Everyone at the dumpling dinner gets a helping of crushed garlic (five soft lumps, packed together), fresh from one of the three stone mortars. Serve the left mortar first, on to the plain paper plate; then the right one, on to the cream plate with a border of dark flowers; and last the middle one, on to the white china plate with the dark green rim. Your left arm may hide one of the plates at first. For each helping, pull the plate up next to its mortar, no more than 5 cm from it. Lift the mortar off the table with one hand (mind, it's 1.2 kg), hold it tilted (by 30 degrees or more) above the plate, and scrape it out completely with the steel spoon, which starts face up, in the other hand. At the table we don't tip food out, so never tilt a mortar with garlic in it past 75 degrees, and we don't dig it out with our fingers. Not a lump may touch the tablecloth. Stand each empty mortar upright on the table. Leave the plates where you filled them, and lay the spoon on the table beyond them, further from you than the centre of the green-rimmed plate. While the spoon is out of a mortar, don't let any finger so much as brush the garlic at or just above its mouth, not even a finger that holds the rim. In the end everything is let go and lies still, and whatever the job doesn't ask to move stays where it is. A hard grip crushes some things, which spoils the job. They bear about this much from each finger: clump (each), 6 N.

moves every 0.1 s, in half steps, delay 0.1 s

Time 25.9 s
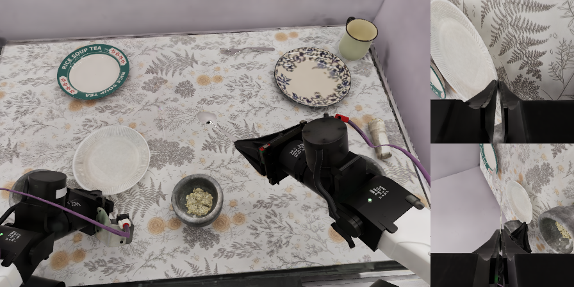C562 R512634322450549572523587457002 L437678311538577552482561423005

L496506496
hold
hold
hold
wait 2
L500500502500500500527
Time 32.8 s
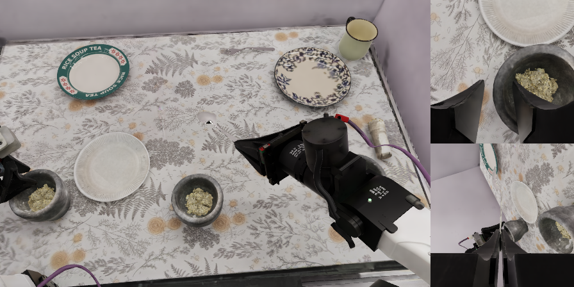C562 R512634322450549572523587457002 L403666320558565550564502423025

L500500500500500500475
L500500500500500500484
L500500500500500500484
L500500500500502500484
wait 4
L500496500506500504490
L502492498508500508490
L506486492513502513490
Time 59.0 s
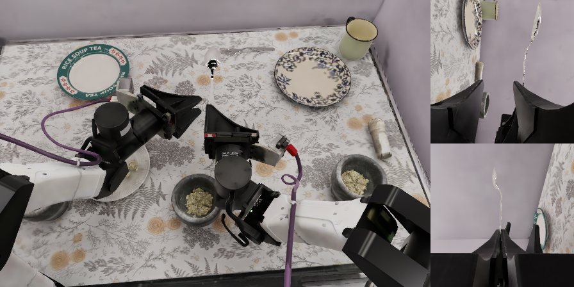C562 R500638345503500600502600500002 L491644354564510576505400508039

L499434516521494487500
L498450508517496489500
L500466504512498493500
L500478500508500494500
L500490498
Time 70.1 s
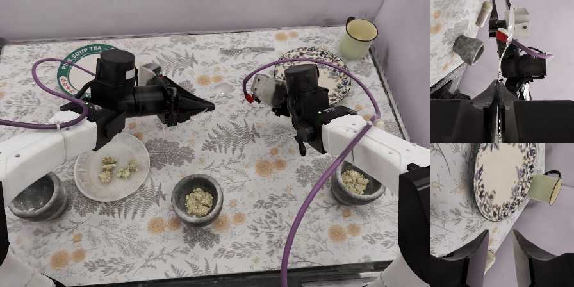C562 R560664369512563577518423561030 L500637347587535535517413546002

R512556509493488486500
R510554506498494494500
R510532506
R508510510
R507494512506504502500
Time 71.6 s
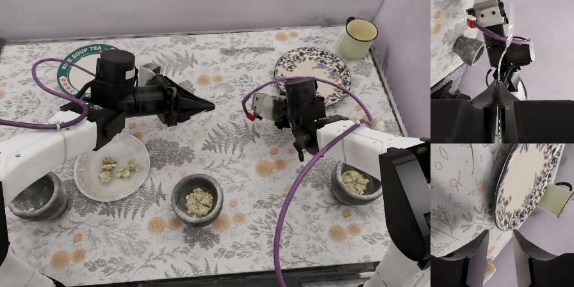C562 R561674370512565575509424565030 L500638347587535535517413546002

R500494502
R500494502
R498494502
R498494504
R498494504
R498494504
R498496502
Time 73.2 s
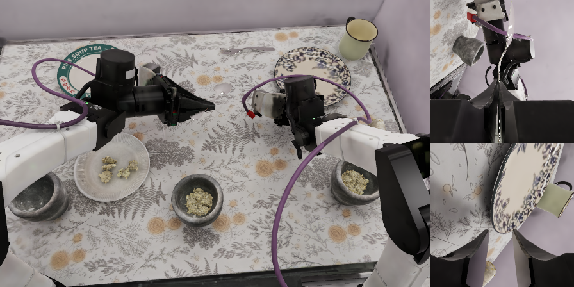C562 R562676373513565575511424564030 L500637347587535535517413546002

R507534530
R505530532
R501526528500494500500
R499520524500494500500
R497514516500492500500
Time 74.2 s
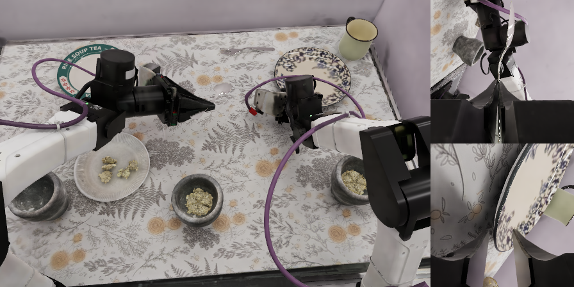C562 R564681378514564575511424564030 L500637347587535535517413546002

R496508502498494500470
R498506502498496500470
R500502502500498500481
R500502498498498500494
R500504498498500500494
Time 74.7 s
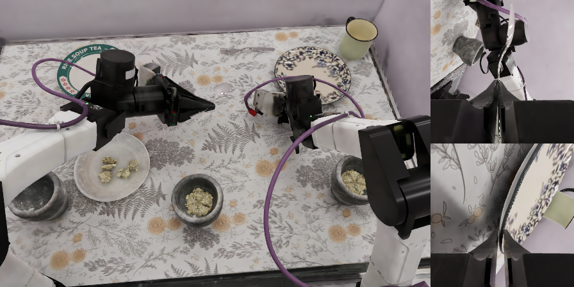C562 R564682379513564575510423564006 L500637347587535535517413546002

R500502498498500500494
R500504498
R500504498
R498500492
R497496484
R492492466498498500494
R484488447
R476488419498492500494
R471488399498490500495
R461492382496488500495
R455498380496486500495
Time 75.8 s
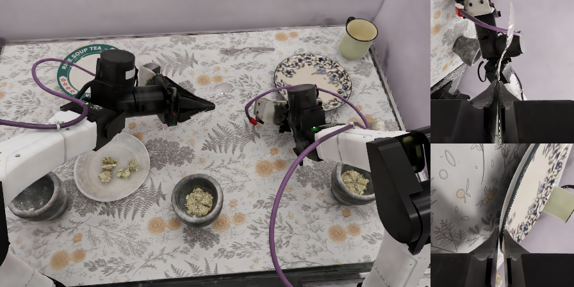C562 R562680368510564576507423563005 L500637347587535535517413546002

R456502376496486500496
R460506376496486500496
R462508374496488502496
R464508374496488502496
R468510376496490502496
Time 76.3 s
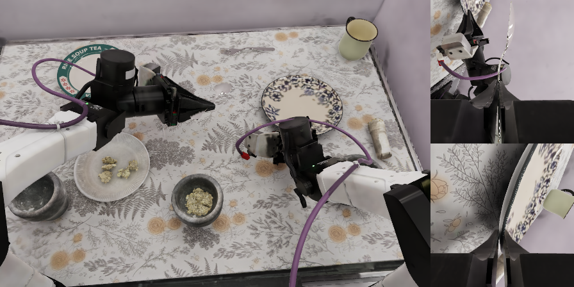C562 R553679346501564577500423564005 L500637347587535535517413546002

R469510379496490502496
R479510391496492500496
R486512401496496500496
R497512422
R505514438
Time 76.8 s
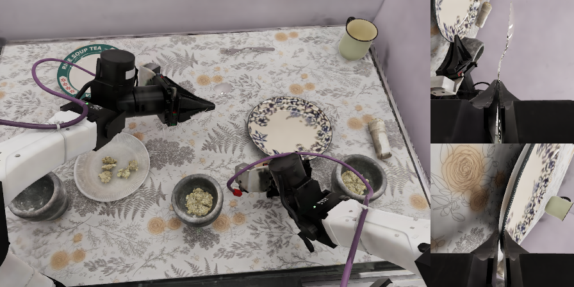C562 R546678332494563577496423563005 L500637347587535535517413546002

R512514456496506498496
R516514467496506498496
R517514471496504496496
R517514473496504496496
R517512473496504496496
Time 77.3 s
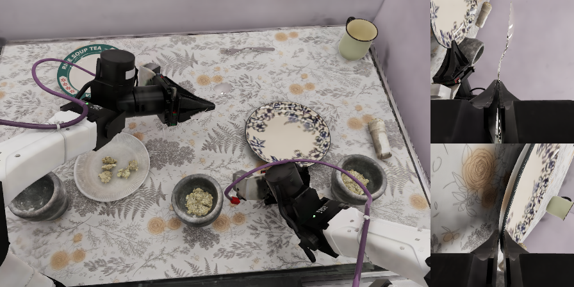C562 R546678330494563577496423563005 L500637347587535535517413546002

R517514473496504496496
R515512477496504496496
R513512483496504496496
R510510490496504496496
R510510492496504498496
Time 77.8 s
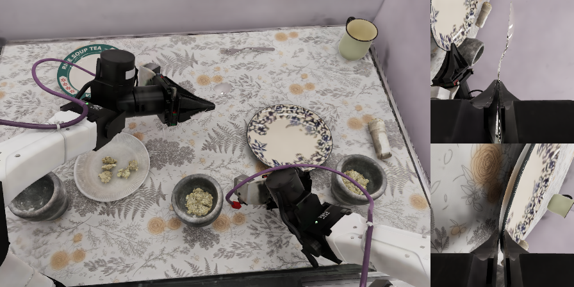C562 R547678327495563577497422563005 L500637347587535535517413546002

R510510492
R508510494
R508510494
R506508494
R506508494
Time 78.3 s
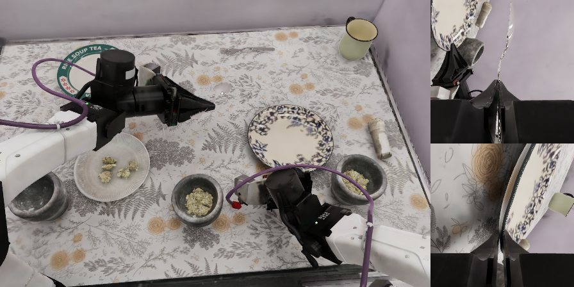C562 R547679327496563577497423563005 L500637347587535535517413546002

R504508496
R504506496
R502506496
R500506496
R500504498
R500504498
R500504498
R500504498
R500504498
hold
R500504498498498500538
R500504500498498500538
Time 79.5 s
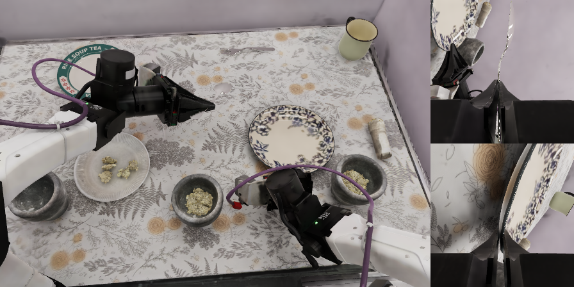C562 R548680326497565576497424565010 L500637347587535535517413546002

R494496506502498500532
R479478519510496506500
R479480517508496506500
R481480519508496506500
R481480519508496506500
R481482519508496506500
R479482517508496506500
R479478511508496506500
R480476505508496506500
R482466499506498510500
R482456491503498514500
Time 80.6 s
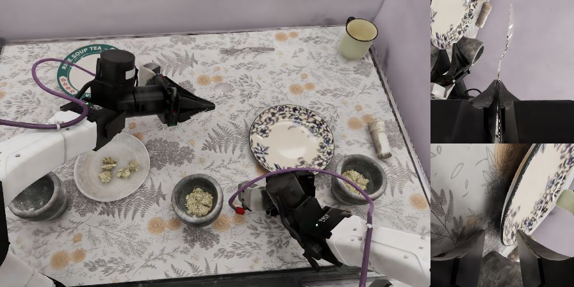C562 R550682323500568574495426567041 L500637347587535535517413546002

R480430493497500526500
R474404501494500538500
R467370513488502553500
R467344521481504565500
R483350519471504567500
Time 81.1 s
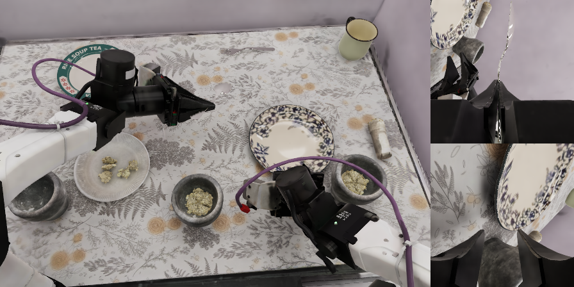C562 R550669320491574567511434574041 L500637347587535535517413546002

R496368510461500562500
R520408507453496556500
R536434510448490552500
R555460518451488556500
R567468525459484562500
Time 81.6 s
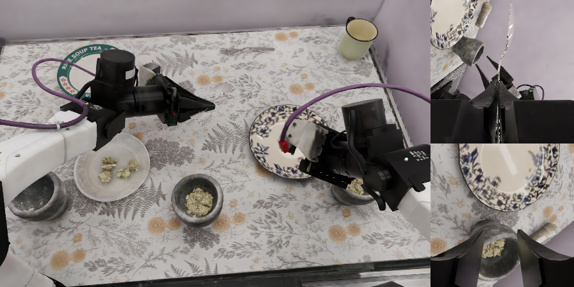C562 R562655323473586543539469587041 L500637347587535535517413546002

R571460529479486571500
R568448535497490576500
R552452536515492569500
R538460540527494559500
R516476537532490539500
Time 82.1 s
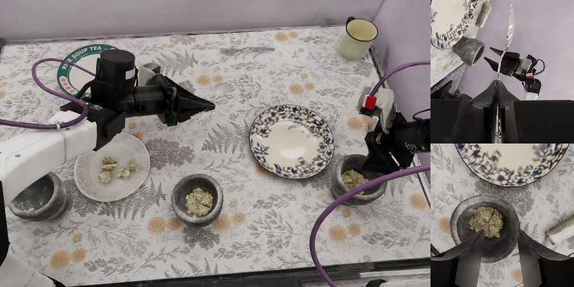C562 R581657324442575530554508584041 L500637347587535535517413546002

R504484540535490526500
R498478540535488514500
R496478538532490507500
R500478534528492505500
R503480532526494503500
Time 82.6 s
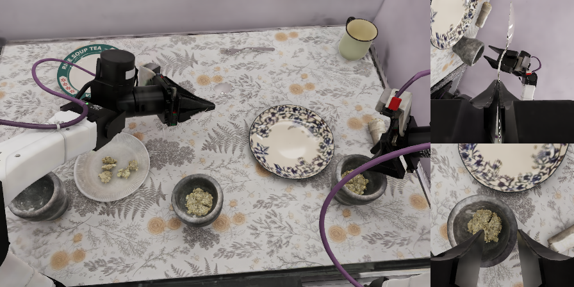C562 R581657325436569532552509585041 L500637347587535535517413546002

R503480532526494503500
R503480532524494503500
R503482528522496501500
R503484522516496501500
R503488516512498499500
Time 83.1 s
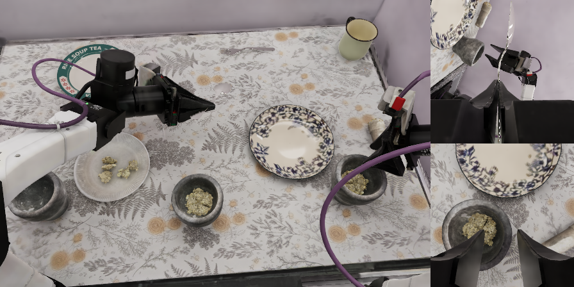C562 R581656328434566536550503587041 L500637347587535535517413546002

R502492510506500498500
R502494506
R502494502
R500494500
R500494498
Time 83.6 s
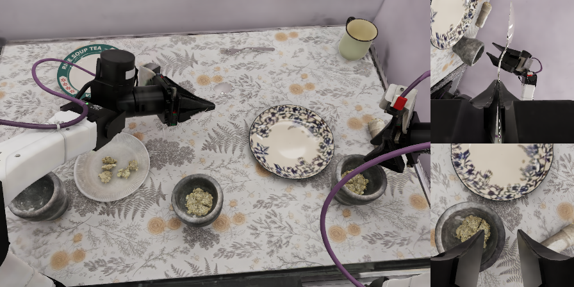C562 R581655329434565538549500587041 L500637347587535535517413546002

R500494500
R500496500
R500496500
R500496498
R500496498
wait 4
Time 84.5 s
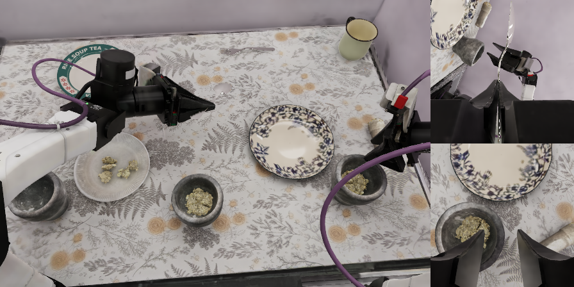C562 R581654330434565538550500587041 L500637347587535535517413546002

hold
hold
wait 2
R502514500
R502526500
R502544498
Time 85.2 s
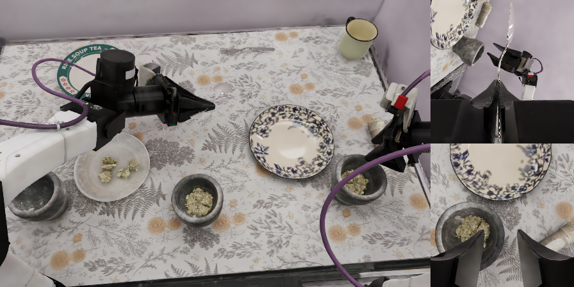C562 R581655330434565539550499587041 L500637347587535535517413546002

R500562496
R498572494498498502495
R500572496498498502495
R502562500498498502495
R502558500
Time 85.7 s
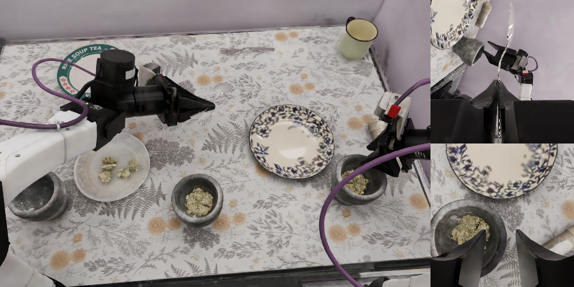C562 R581662329434565538550499587037 L500637347587535535517413546002

R500548498
R500540496
R498534494
R498532492
R496532492
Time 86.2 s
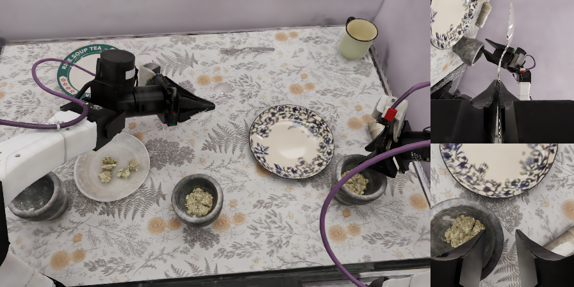C562 R581663330435565539550498587037 L500637347587535535517413546002

R496532492
R498528492
R500516496
R500504500502500500464
R502500500502502500464
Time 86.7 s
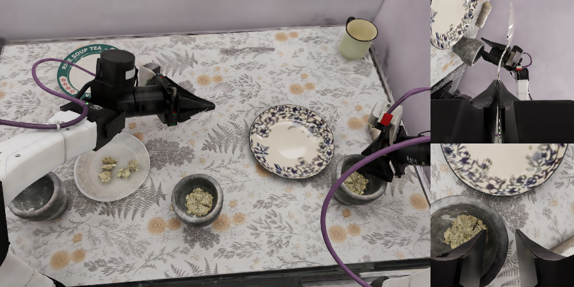C562 R581667329433565537549501587021 L500637347587535535517413546002

R500498500502502500477
R502498500502502498483
R502498500502500498483
R502498500502500500483
hold
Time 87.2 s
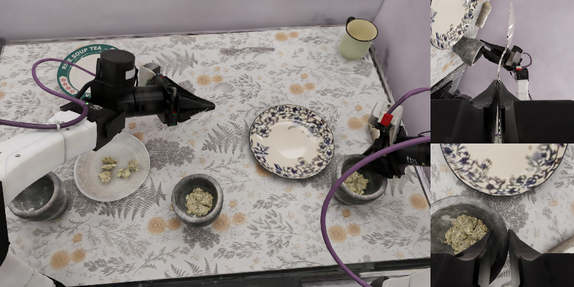C562 R581667329433565537549501587018 L500637347587535535517413546002

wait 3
R498496498504500496490
R496492496508500494490
R494486490514500491490
R493482488519500489490
R489476483523500485490
R487472481527500483490
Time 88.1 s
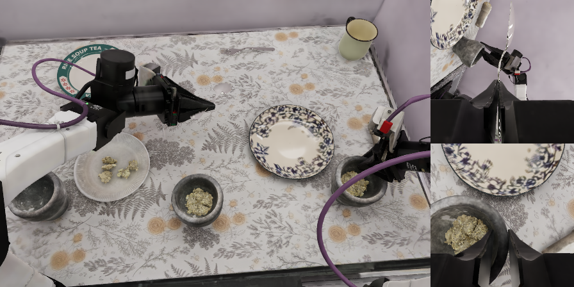C562 R580665326436564543550491586018 L500637347587535535517413546002

R487468481529500481490
R489462485529500479490
R488458489529500481490
R490450494529500481490
R490442500527500485490
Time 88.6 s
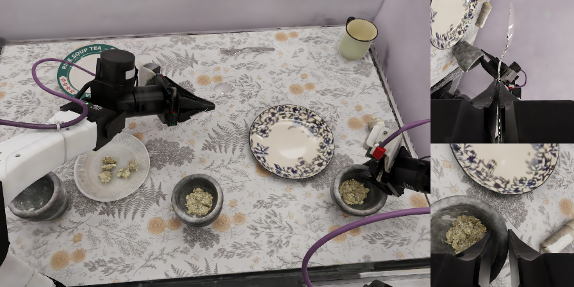C562 R578662319445564554548472583018 L500637347587535535517413546002

R488432505527498487490
R485426511528496491490
R481418515530494495490
R479414519530492497490
R477412523530492499490
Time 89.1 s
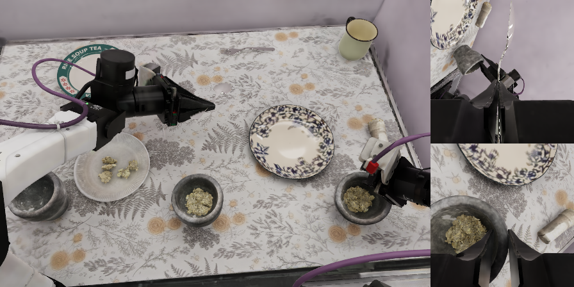C562 R579660316451567556548466581018 L500637347587535535517413546002

R479418529530492501490
R480422533530490501490
R482424535530492503490
R482426537528492503490
R482424537528492503490
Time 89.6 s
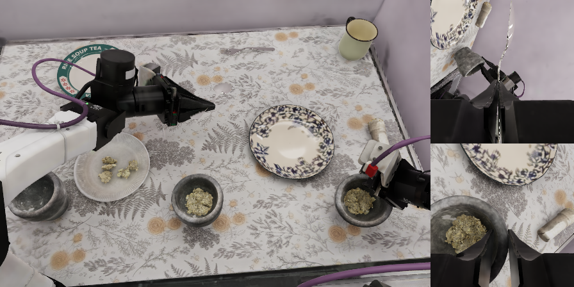C562 R578659315451567556547466581018 L500637347587535535517413546002

R482426537528492503490
R484426535528492503490
R490430536528494503490
R494438534524494503490
R493452528520494505490
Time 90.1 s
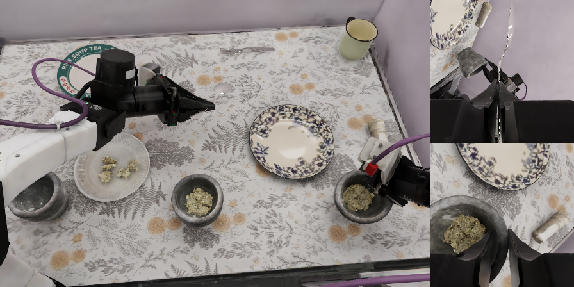C562 R577654317451563560546460579018 L500637347587535535517413546002

R493472518514494505490
R494490508506496502490
hold
hold
R502504500
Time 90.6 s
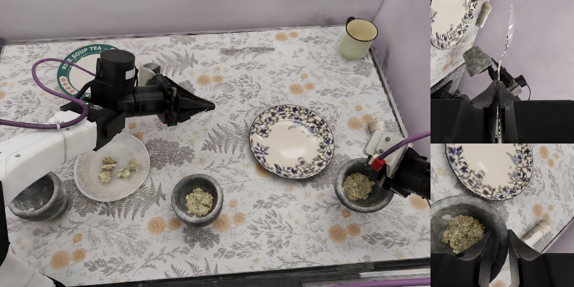C562 R575650320448559562544456578018 L500637347587535535517413546002

hold
R495498512502498498490
R489492526502494494490
R476480549506490490490
R473468571509488488490
R472462591515488483490
R477460603519492479490
R479464613527492477490
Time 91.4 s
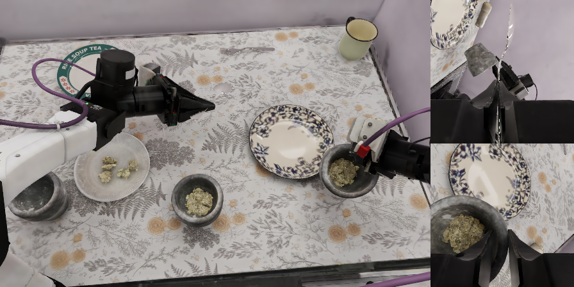C562 R565645329440557556532453582018 L500637347587535535517413546002

R481466619531494477490
R480468627537494478490
R480464633545494478490
R480458637555494478490
R480450639567492479490
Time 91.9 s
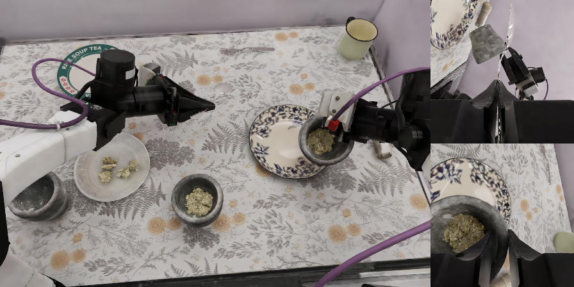C562 R555645346434554553519444581018 L500637347587535535517413546002

R480442633577494477490
R482434629587494478490
R487426616593496478490 L510502494500502500499
R491426602597498480490 L520504491498506500499
R500434580589502482490 L539506484498512500499
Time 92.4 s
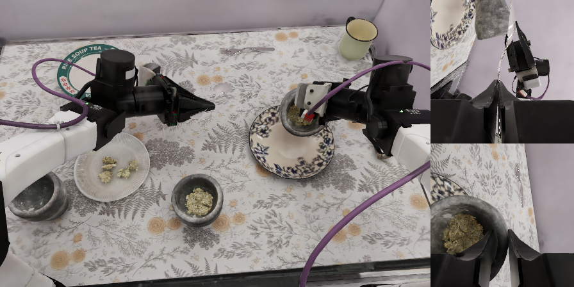C562 R547644362430540559510424564018 L500637347587535535517413546002

R505440560579504484490 L557508477496518502499
R512438547565506485490 L571506471496524502499
R514430539559508487490 L578504465496526502499
R518424537555510486490 L578506463496528502499
R518426535555510486490 L576512459494528504499
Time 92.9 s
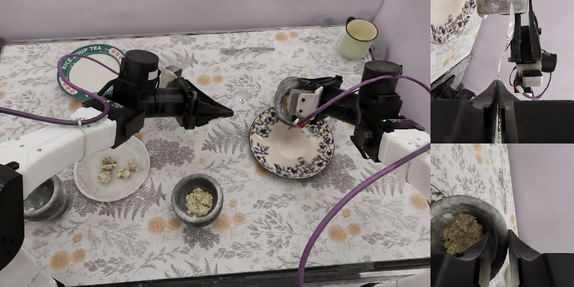C562 R545645365429534561508417555018 L512639343590537525523414546002

R519442533551510486490 L572512465494526504499
R519460531549510486490 L565512469494524504499
R519460531545512488490 L555510482496518502499
R519454533543512488490 L548512492496514502499
R519444533543512488490 L540512500496510500499
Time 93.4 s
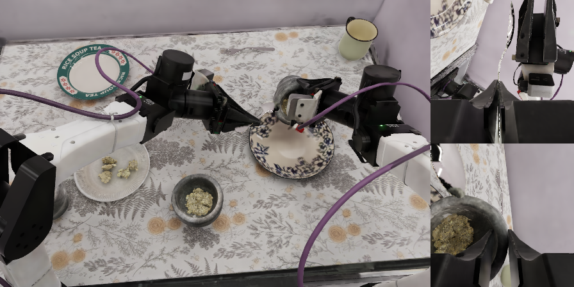C562 R545648365428533562506415552018 L525642340591539513529415544002

R520436535545512488490 L538510504496508500499
R522442535545512488490 L532508503498506500499
R522452535544512490490 L528502503
R522454535542512490490 L518500501
R523454533538514492490 L512498499
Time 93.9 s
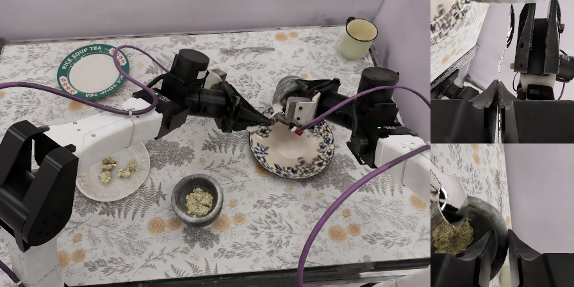C562 R545648365428531562505413549018 L529644342592539511530415544002

R523450533536514492490 L508498496
R521446533536514492490 L508498496
R523442533536514492490 L506500496
R523442533536514492490 L504502496
R521444531536512492490 L500504498
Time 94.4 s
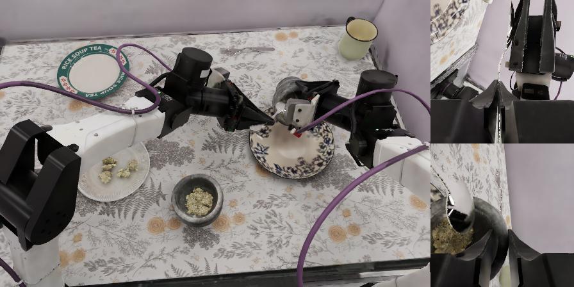C562 R545648366430531564505412547017 L531644341592539510531415544002

R517448529532510493490
R513448525530508495490
R509450520526506499490
R505448518526502501490
R501448516526500501490
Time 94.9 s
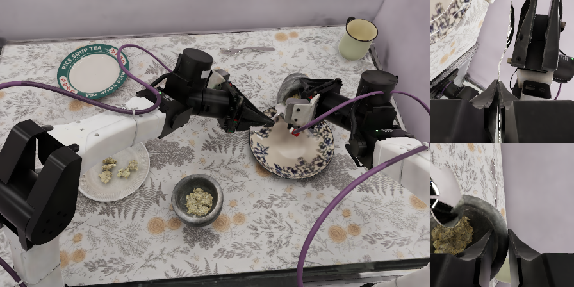C562 R548649367434532568503411545017 L531644341592539510531416545002

R499446516526500501490
R497446516526498501490
R497446516526498501490 L508502506
R499446516526500501490 L516504511
R497446516526498501490 L525510525502502498499
R497446516526498503490 L533514533
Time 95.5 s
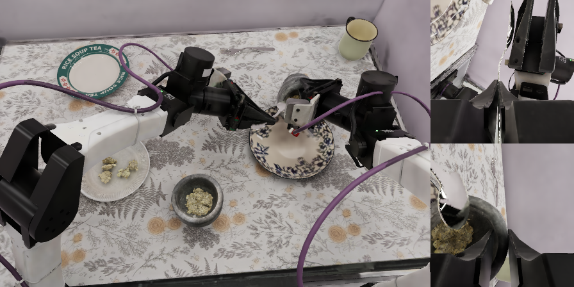C562 R548649367434532568503411545017 L533644344592538510530415544002

R497446516526500503490 L532518541502502498499
R495446516526498503490 L528520543502500498499
R495446516526498503490 L522520537
R499448516524500503490 L516520539502498498499
R497448516524498503490 L511514533
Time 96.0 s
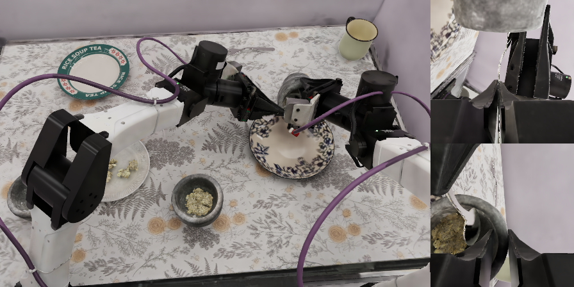C562 R548648367434531568503411545017 L539648351592537510530414543002

R495448516524498501490 L507512526
R497448516524498503490 L501506516
R495448516524498503490 L498500510
R497448516524498501490 L496498506
R495448516524500501490 L496498506
